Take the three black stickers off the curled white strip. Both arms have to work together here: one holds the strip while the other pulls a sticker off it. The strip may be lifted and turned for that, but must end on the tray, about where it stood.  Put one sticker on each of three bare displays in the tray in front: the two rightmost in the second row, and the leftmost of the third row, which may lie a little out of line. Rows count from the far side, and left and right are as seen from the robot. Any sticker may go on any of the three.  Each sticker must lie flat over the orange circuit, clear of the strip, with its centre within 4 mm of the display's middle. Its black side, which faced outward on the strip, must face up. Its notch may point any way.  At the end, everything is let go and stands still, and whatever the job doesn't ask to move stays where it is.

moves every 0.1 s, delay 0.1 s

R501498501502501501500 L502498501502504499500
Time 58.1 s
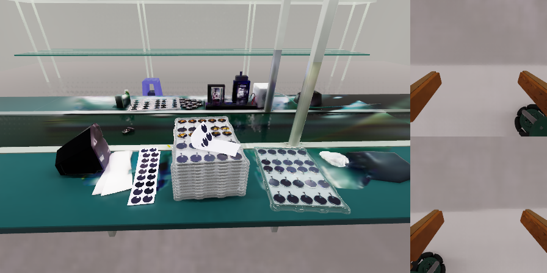C529 R600729296500591542600501499072e606643189 L390731278498590543600500503072e386640173 E500529

R500495505505501502500 L504495500503506498500
R502488507509503505500e520494489 L507488498506513496500
R504482509512504507500e526492484 L511482497510519494500
R509472509516503509500 L508470492512522493500
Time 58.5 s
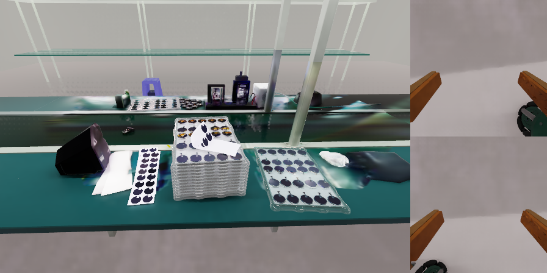C529 R602724298496584554600507495072e611641184 L394726279513585551598496482072e371635172 E500529

R509463508519505512500 L507461487512523491500
R508455504519504514500 L502452488511521490500
R511449501518502515500e537478472 L492445492510518490500
R511446498517500516500e547472477 L489442500508515492500
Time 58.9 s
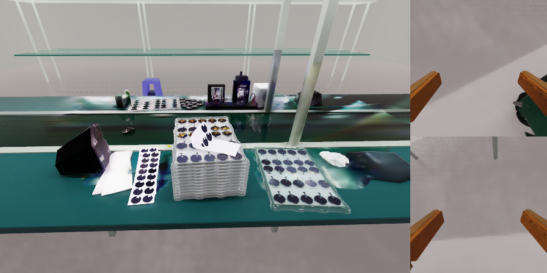C529 R605704301483563576595532495072e621634172 L397705275543570557586488450072e340617174 E500529

R511445494515498515500 L487442507506512494500
R510442493513496515500 L491442515505511495500
R508442491511494515500 L495442522504511496500
R510441490509492513500 L505444525503511497500
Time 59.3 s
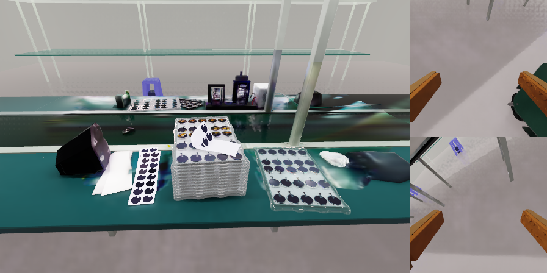C529 R609677298466539586584553509072e643618166 L393679283558560554575486435072e316592191 E500529

R508440489508491513500 L512445528503512499500
R508441489506488512500 L524449526501513501500
R507440489504487511500 L534454524500515502500
R506441490501485509500 L544459522500516503500
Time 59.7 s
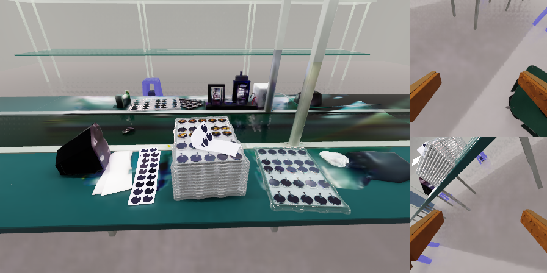C529 R611650294446522581568568527072e666593172 L401657294568559544561488422072e310571217 E500529

R505442492499483508500 L550467518499516506500
R503445495497482504472 L563473510498517507460
R501447498496482502472 L563479508499516509460
R499449502494481498481 L566483506502515509465
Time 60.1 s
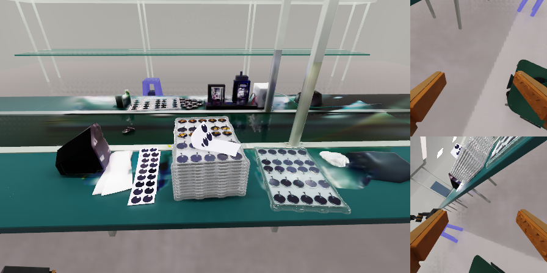C529 R611625290425518563552576539052e681562187 L424645302569568527542493410052e319555249 E500529

R497452504492480495493 L565489504503513509476
R493456508491480492500 L570488504504510507487
R492459513491482489500 L570489504506507507495
R490463516491484486500 L571484505508504504500
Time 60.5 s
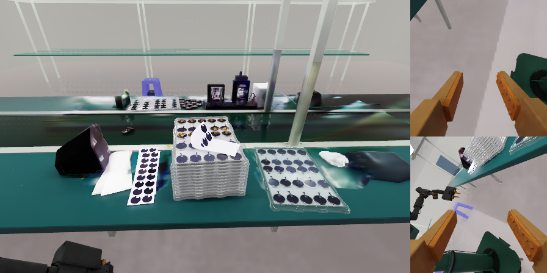C529 R608607293413534535547578541046e682535206 L452640306562575523530505405030e340551274 E500529

R487465517492484483500 L572484504508503502500
R484466520493484480500 L573478503509500498500
R482468521494485477500 L573475502509498496500
R479470522495487475500 L571470500508496493500
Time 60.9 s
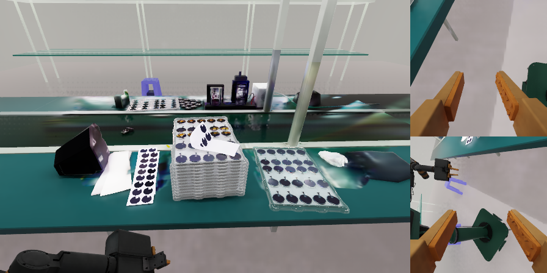C529 R601593300422561509558568544046e670512225 L482631310562570535530519407029e364555289 E500529

R477471523497488474500 L568467498507495490500
R473472522498489472500 L565462497506493488500
R471473522500490472500 L565457495506491486500
R469474519502490473500 L558455494504490484500
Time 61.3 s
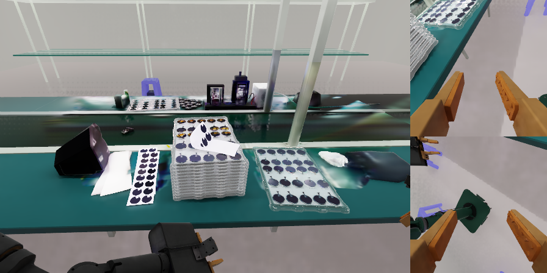C529 R590581309452588495573543553046e642488242 L511613312568553551545525414029e387562294 E500529

R468476517503492473500 L551455492503490484500
R471480514504494477500 L540460491501491485500
R474483512504494481500 L532464492500491485500
R479487508503496485500 L522472494499492488500
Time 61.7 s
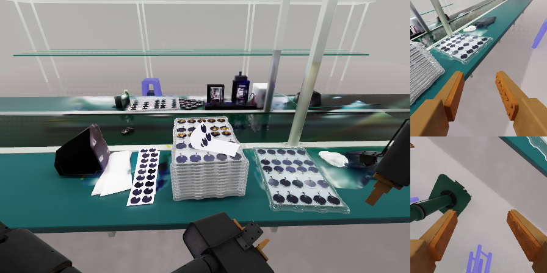C529 R578574314486599495577514562046e612477247 L529594311569534565563517424029e406567294 E500529

R483489507504497488500 L516478494499494490500
R488492504503498492500 L510485496499496493500
R494494503502499495500 L505492498498497496500
R498496502 L502497497498499498500
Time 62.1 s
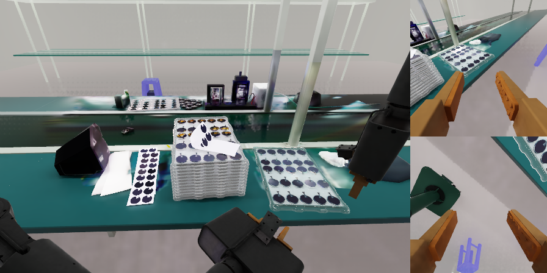C529 R572571316499600499576502565046e599475247 L534587310567526569569510429029e414569293 E500529

R499497501 L500500498
R501497501
R501497501
R501497501
R501497501
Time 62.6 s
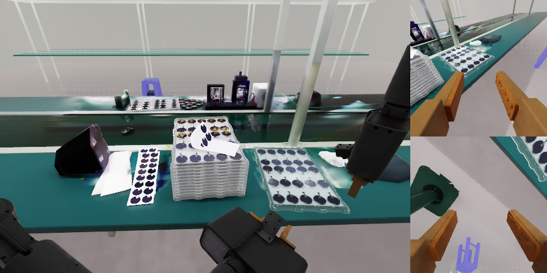C529 R571571316500600499575501566046e598474247 L535587309568526569569509428029e415569293 E500529

R500498500
hold
B505498504
B509497508
B514496511
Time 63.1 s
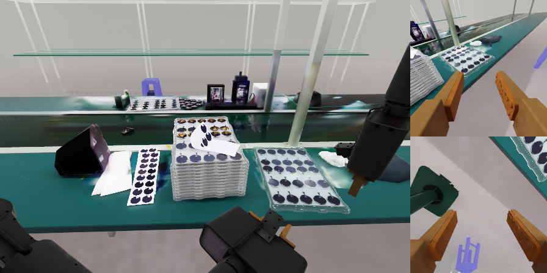C529 R571570317500600499575501566046e598474249 L534586310567526569570509429029e415569293 E500529

B517495513
B518495513
B519494513
B519494513
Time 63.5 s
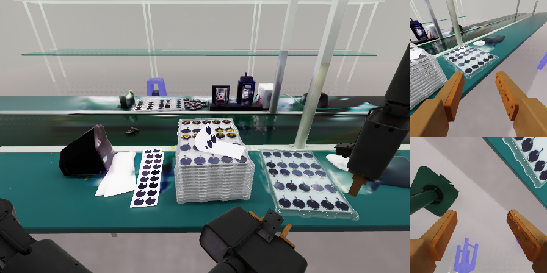C530 R574571321500600499575501567046e602474253 L538587314567526570570509429029e418569296 E500529

B519494514
B519494514
B519494514
B518494514
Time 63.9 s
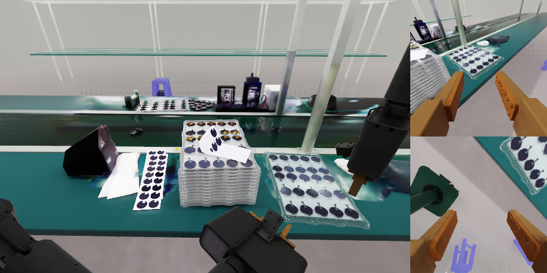C530 R572568322500600499574501567046e600472254 L536584315567526570570509430029e416567296 E500529

B518494514
B518494514
B518494514
B519494514
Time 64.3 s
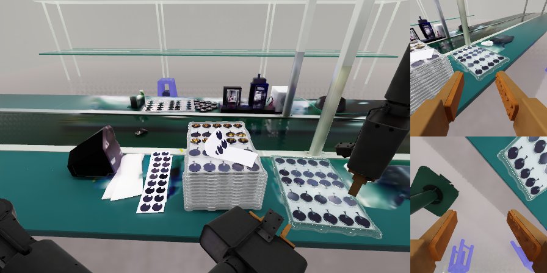C529 R571566321500600499574501567046e599470252 L534582313566526570571509430029e415565295 E500529

B519494513
B519494513
B519494513
B518494514
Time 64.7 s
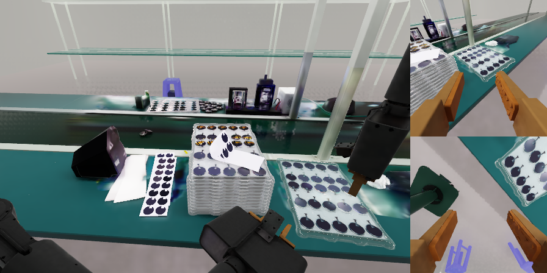C529 R572569326500600499574501568046e600473257 L535585318566526571571509430029e416568298 E500529

B518494514
B518494514
B518494514
B519494514
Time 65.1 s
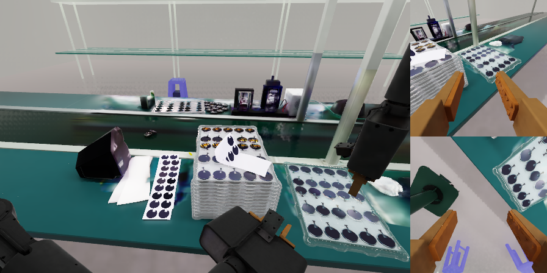C529 R575569325500600499574501567046e602473256 L538585317566526570571509430029e419568298 E500529

B519494514
B519494513
B519494513
B518494513
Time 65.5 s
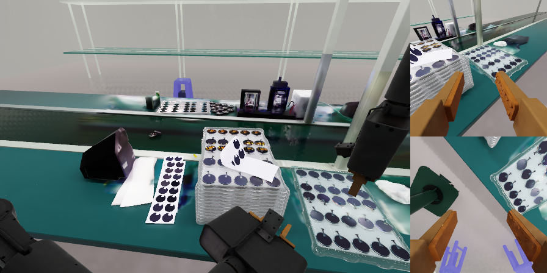C529 R573568324500600499575501567046e600472256 L536584317567526570570509429029e417567299 E500529

B518494514
B518494514
B518494514
B518494514
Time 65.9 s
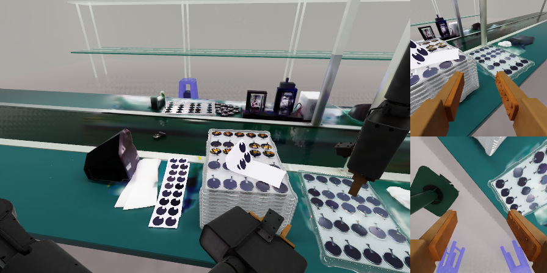C530 R574570321500600499575501566046e601474252 L537586314567526569570509429029e418569296 E500529

B519494514
B519494514
B519494513
B518494513
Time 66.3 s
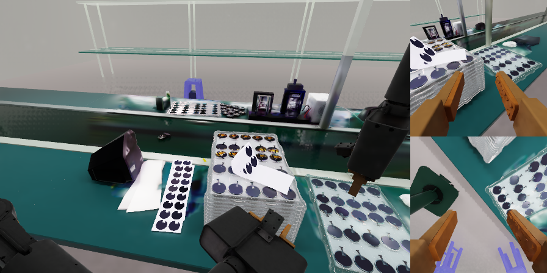C528 R575569325500600499575501567046e602473256 L538585318567526570570509429029e419568299 E500529

B518494513
B518494514
B518494514
B518494514
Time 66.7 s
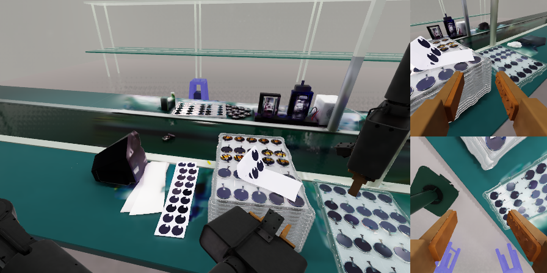C530 R573569326500600499574501567046e601473257 L536585318566526570571509430029e417568299 E500529

B518494514
B518494514
B519494514
B519494514
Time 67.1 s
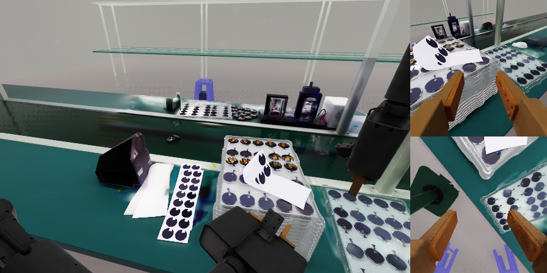C530 R574572325500600499574501568046e602476257 L537588318566526571571509430029e418571298 E500529

B519494513
B518494513
B518494514
B518494514
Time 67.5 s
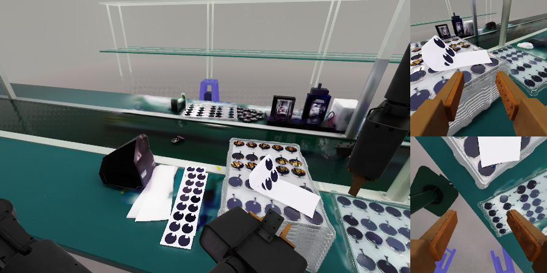C529 R577571322500600499574501567046e605475253 L540587314566526570571509430029e421570295 E500529

B518494514
B518494514
B518494514
B519495514
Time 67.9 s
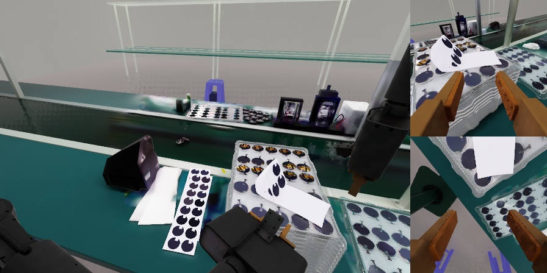C530 R573569327500600499573501568046e601473258 L536585319565526571572509431029e417568298 E500529

B519495513
B519495513
B519495513
B519496514
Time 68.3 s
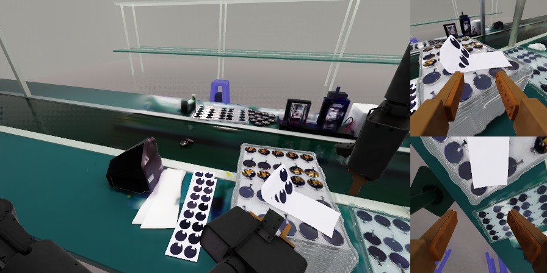C530 R573569324500600499574501567046e600473255 L536585317567526570570509430029e417568298 E500529

B519496514
B519496514
B519496514
B519496514
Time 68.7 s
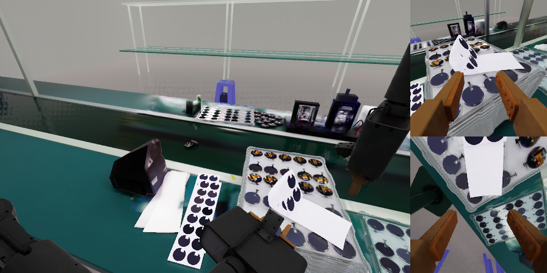C530 R574574325500600499574501567046e602478256 L538590317566526570571509430029e418572298 E500529

B519496514
B519496514
B519496513
B519497513
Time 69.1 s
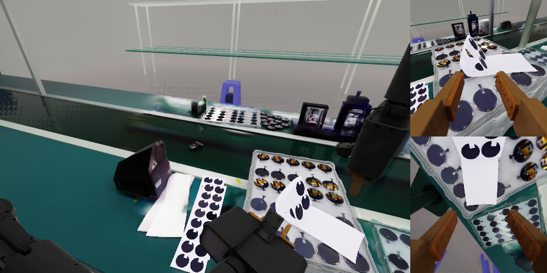C529 R577566322500600499574501567046e604470253 L540582315567526570570509430029e420565296 E500529

B519497513
B519497514
B519496514
B519496514
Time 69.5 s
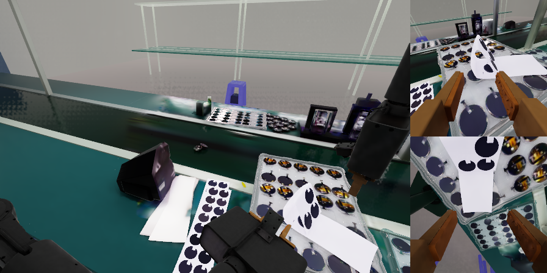C529 R574571320500600499575501567046e601475251 L537587312567526570570509430029e418570294 E500529

B519496514
B519496514
B514497510
B509499506
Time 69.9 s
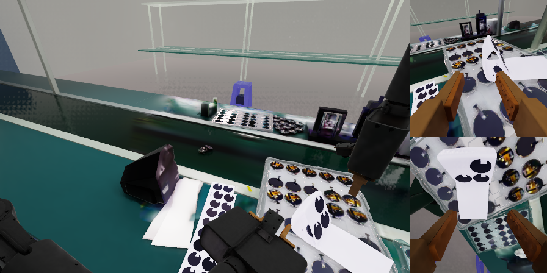C529 R570567324500600499575501566046e597471254 L533583317567526570570509429029e414565299 E500529

B505500503
hold
hold
hold
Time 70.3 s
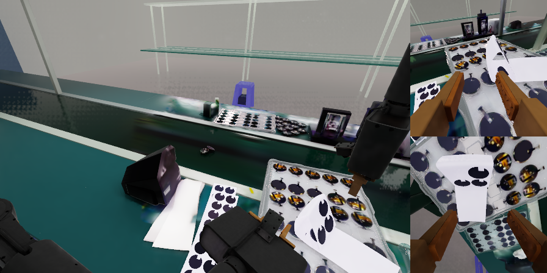C529 R571567323500600499575501566046e597471254 L534583316567526569570509429029e414565299 E494532

E300558
E300558
E346521
E417501
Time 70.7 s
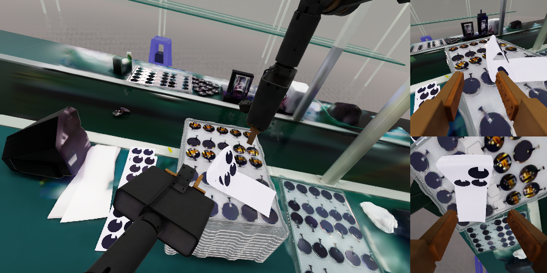C537 R542567342500600499547501588046e591471287 L510583323539526588590509458029e404565264 E473540

E479500
hold
hold
L503504504
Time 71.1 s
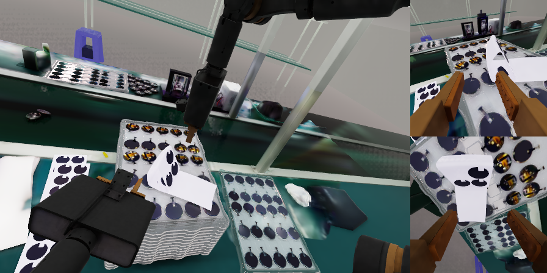C533 R514567350500600499522501598046e576471310 L489583323513526596598509484029e403566238 E460541

L505507508
L508511514500500499500
L511515519
L511516520499500499500
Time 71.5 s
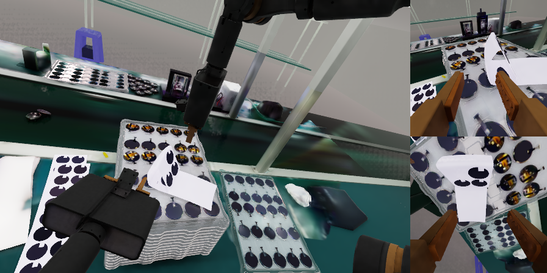C533 R514567350500600499522501598046e576471310 L492588329514526595598507484029e406568239 E460541

L512515520
L508512522
L505510524
L504507520
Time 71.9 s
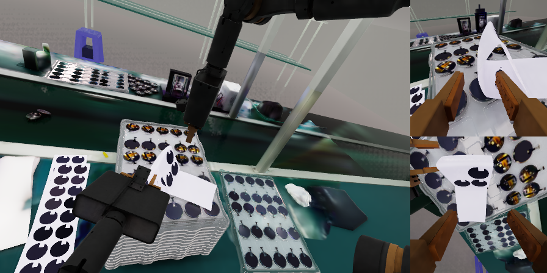C533 R514567350500600499522501598046e576471310 L495593338514527595598506484029e412570241 E460541

L503505517
L502503511
L501501506
L500501503
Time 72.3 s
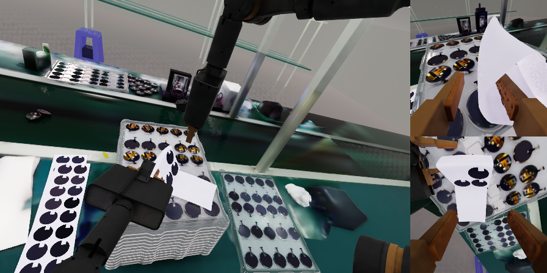C533 R514567350500600499522501598046e576471310 L496594344514527595598507484029e415570242 E460541

hold
hold
hold
hold
L500500500500501499472
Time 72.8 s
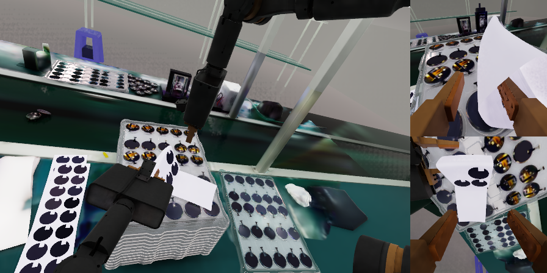C533 R514567350500600499522501598046e576471310 L496595344514527595598506484029e415571242 E460541

L500500500500501499472
L500500500500500500481
L500500500500500500492
hold
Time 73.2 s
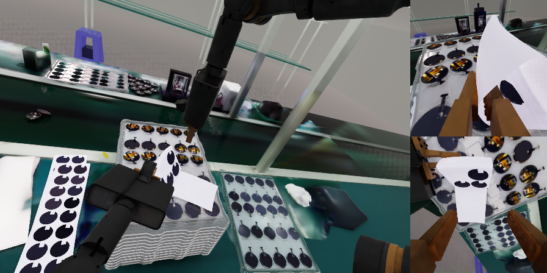C533 R514567350500600499522501598046e576471310 L497595344515527595598506483004e415571242 E460541

hold
hold
R499500500500501500500 L500495500
R498500501 L500490500
R496499501500504500500 L502489498497500488498
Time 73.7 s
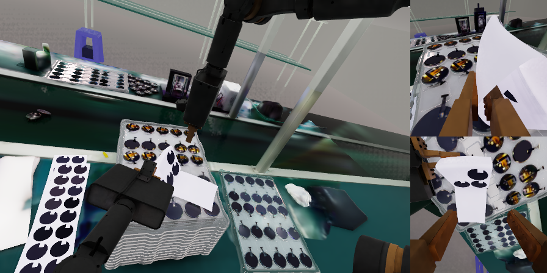C533 R514567350500600499523500597046e576471310 L497593344515527595598506483003e414571242 E460541

R494499500501506500500 L504489496494501478498
R494499500501505500500 L504491495493501475498
R494499500501506500500 L504494496493500475498
R493500501501506500500 L505496496493501475498
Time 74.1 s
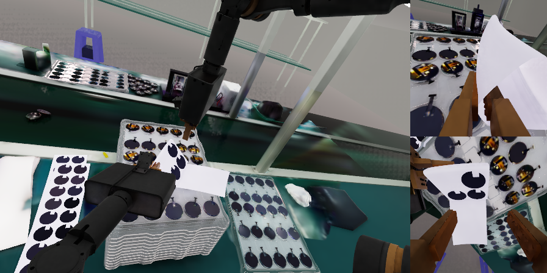C533 R512566351500600501531499595046e574471309 L499589342526528592594469483003e411576239 E460541

R493500501501506500500 L505496495493501475498
R494500501501506500500 L504496495493501475498
R494501500501506499500 L505495496493501475498
R493503500501506499500 L504496497493500478498
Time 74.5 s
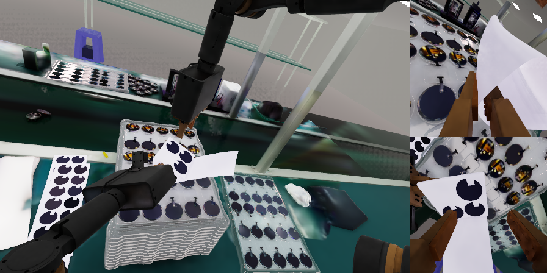C533 R509566351501600503540497592046e571472307 L502586340539524589574434486003e410586235 E460541

R493505501501506500500 L503497496494500481498
R495507501501505500500 L502498497496501487498
R496508500501504500500 L501500499498500492498
R497506499 L500500500499500496498
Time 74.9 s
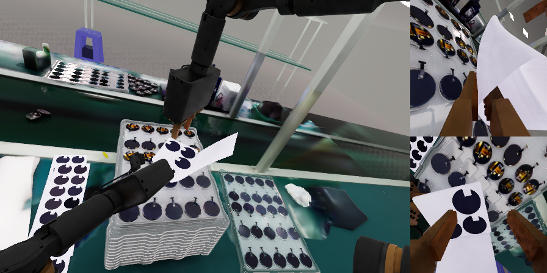C533 R507569352501600504547496588046e567473307 L503585339545521587557419490003e411593232 E460541

R499504499
R499502500
hold
hold
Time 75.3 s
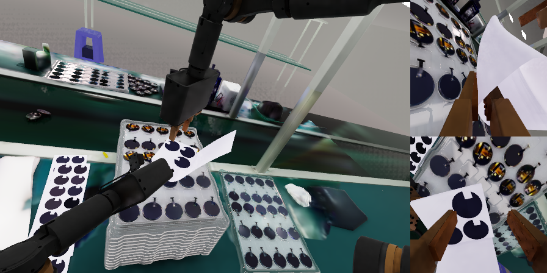C533 R506570351501600504547496588046e567473306 L504585338545521587557418490003e411594232 E460541

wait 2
R499503498
R498506496
R498507494
R497508494
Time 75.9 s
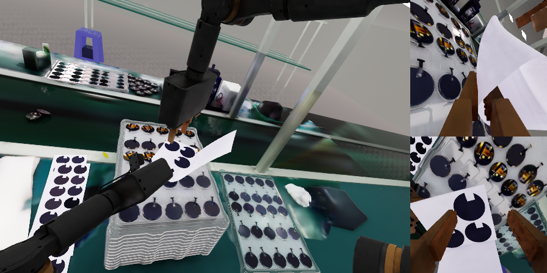C533 R506572350501600504547496588046e566473306 L504585338545521587557418490003e411594232 E460541

R497508494
R497508494
R498507495
R499506497
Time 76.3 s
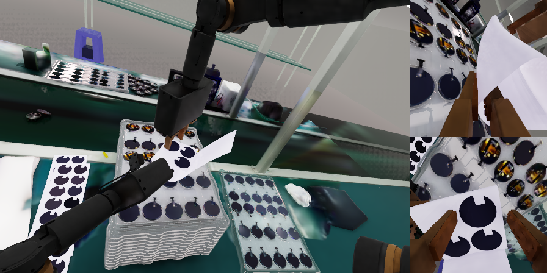C533 R505575348501600504548496588046e565473306 L504585338545521587557418490003e411594232 E460541

R499504499
R499503500
hold
hold
